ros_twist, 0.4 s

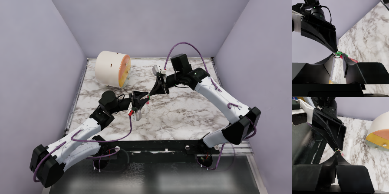R 228 9 294, -21 92 -32, 98 21 -2, 2. L 212 35 277, 21 -98 -1, -58 -12 -81, 32. Camera -113 44 852, 49 -1 -87, -1 -100 0

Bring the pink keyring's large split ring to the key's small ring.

right_twist: {linear: {x: 0.000, y: 0.000, z: 0.000}, angular: {x: 0.00, y: 0.00, z: 0.00}}
right_gripper: {position: 0.000}
left_twist: {linear: {x: 0.001, y: 0.005, z: -0.005}, angular: {x: 0.01, y: 0.02, z: 0.00}}
left_gripper: {position: 0.056}
